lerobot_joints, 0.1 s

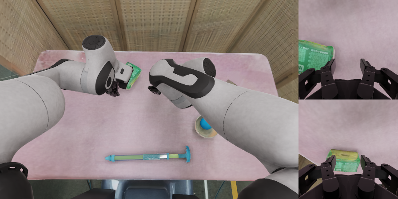R joints -13 25 32 -122 46 159 37, 601 -17 130, 21 54 -82, -94 34 -3, 50. L joints -1 17 -9 -122 -1 139 51, 564 144 124, 0 -6 -100, -97 26 -1, 50. Camera 240 -21 856, 35 2 -94, 7 -100 0
{"right_j1.pos": -13.1, "right_j2.pos": 24.6, "right_j3.pos": 31.6, "right_j4.pos": -121.9, "right_j5.pos": 46.0, "right_j6.pos": 158.5, "right_j7.pos": 37.4, "right_grip.pos": 59, "left_j1.pos": -1.1, "left_j2.pos": 16.7, "left_j3.pos": -9.3, "left_j4.pos": -122.3, "left_j5.pos": -1.4, "left_j6.pos": 139.5, "left_j7.pos": 51.4, "left_grip.pos": 59}

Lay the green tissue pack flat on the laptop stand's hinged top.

{"right_j1.pos": -12.4, "right_j2.pos": 29.3, "right_j3.pos": 34.1, "right_j4.pos": -118.0, "right_j5.pos": 50.1, "right_j6.pos": 162.4, "right_j7.pos": 36.6, "right_grip.pos": 59, "left_j1.pos": -0.7, "left_j2.pos": 21.0, "left_j3.pos": -8.3, "left_j4.pos": -115.2, "left_j5.pos": 0.8, "left_j6.pos": 136.2, "left_j7.pos": 53.4, "left_grip.pos": 59}
